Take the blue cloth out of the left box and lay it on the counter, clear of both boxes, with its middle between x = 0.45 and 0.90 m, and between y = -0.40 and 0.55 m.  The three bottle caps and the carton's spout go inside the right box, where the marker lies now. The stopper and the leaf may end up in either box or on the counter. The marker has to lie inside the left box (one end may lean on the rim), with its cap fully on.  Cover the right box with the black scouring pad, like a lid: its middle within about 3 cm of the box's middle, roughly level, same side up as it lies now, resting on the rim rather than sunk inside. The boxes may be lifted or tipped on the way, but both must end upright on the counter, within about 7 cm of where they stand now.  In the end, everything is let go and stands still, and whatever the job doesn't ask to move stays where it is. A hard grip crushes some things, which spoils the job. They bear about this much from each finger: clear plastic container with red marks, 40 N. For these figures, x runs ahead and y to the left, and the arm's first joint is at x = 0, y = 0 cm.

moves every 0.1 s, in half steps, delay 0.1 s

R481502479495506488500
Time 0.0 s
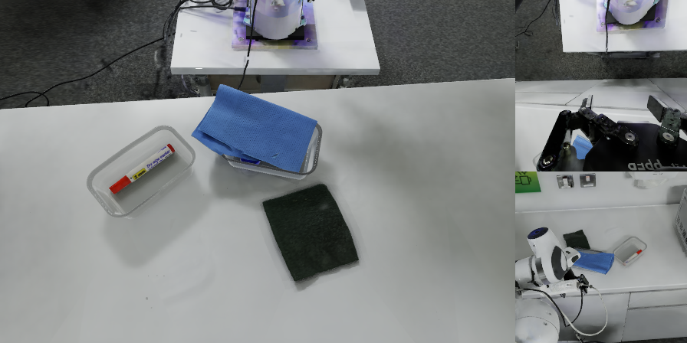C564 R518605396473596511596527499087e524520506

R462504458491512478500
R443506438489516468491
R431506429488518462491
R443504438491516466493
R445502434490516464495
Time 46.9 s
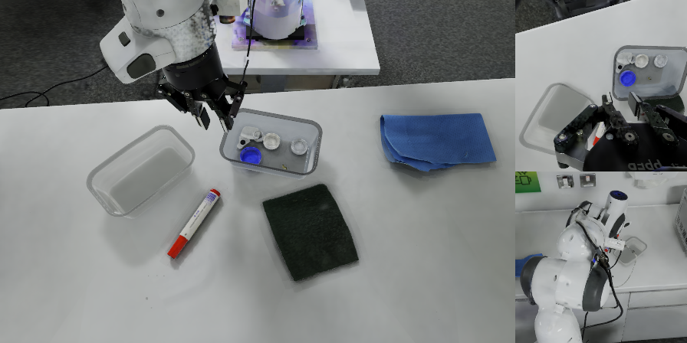C564 R488615329514599497596486477033e515510438

hold
R505518516500500494500
R511536530499500486500
R514554537497500484500
R514562537497500486500
R511558534498500490500
R511550524498500494500
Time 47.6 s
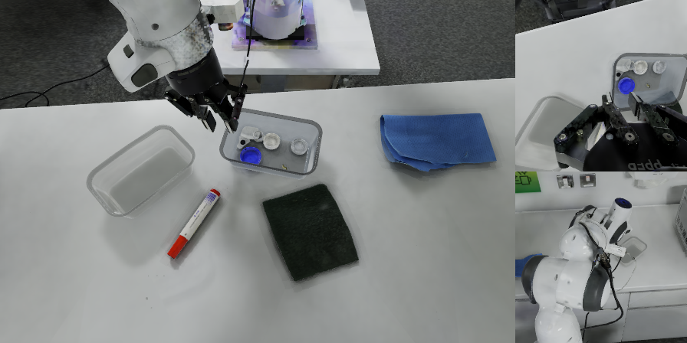C564 R490621332522597497595478478033e514510438

R511540516
R509534512
R508528508
R508522508
R510522506
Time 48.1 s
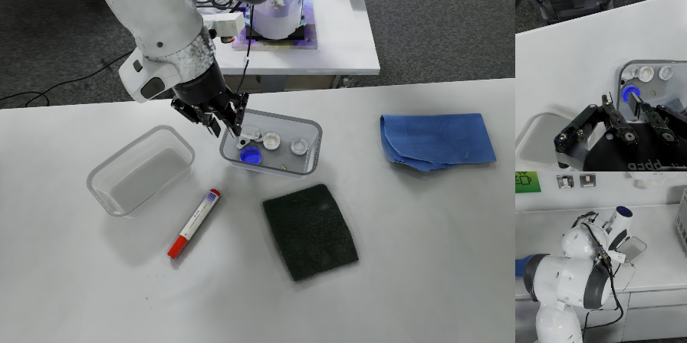C564 R491628334524597496594476478033e514511436

R512522505
R512522505
R512518505
R510514506
R508508506
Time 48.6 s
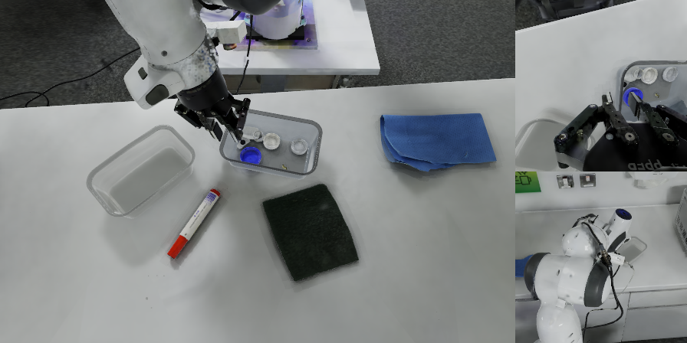C564 R491631334524597496594475477033e514511435

R508506506498500500466
R508504506498500500466
R508504506498500502469
R506502508500500502479
R506500506500500500488
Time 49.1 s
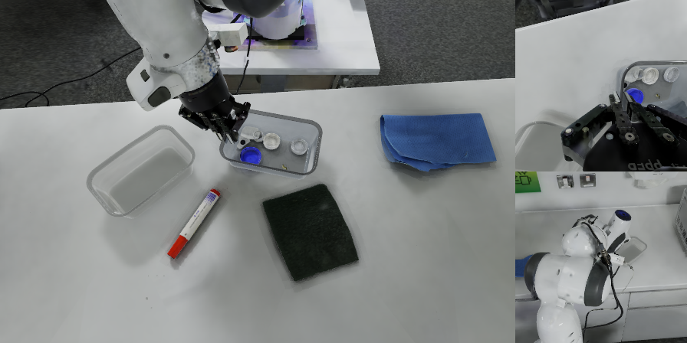C564 R492632334524597496594475478008e514511434

R502496506
R502496506
R500496506
R500496506
R500496504
R500496502
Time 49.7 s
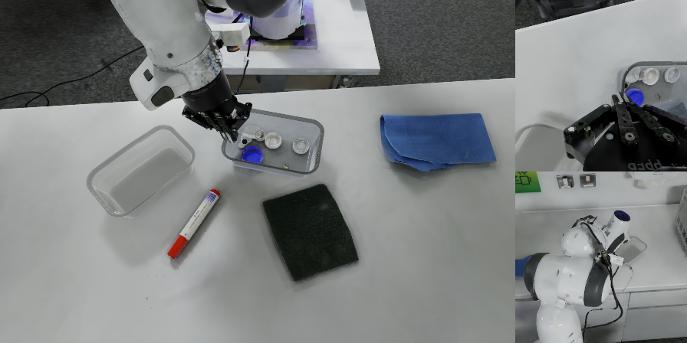C564 R493633334524597496594475478003e514511435

hold
hold
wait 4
R500468500500500502497
R500438500
R496394500500498506497
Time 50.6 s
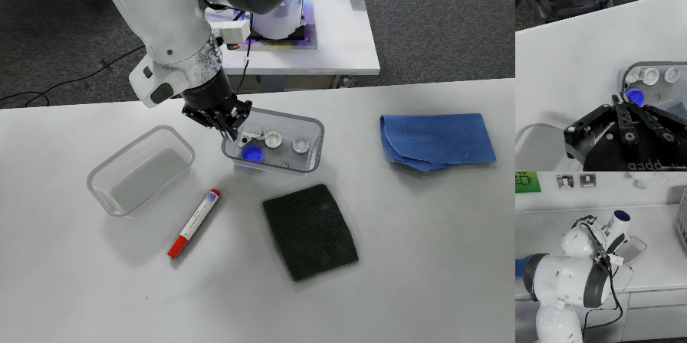C564 R493631334524597495594475478003e514511437

R490362502502494508497
R452368492505488518497
R415386480505484528497
R395424473507484530497
R390454467509484530497
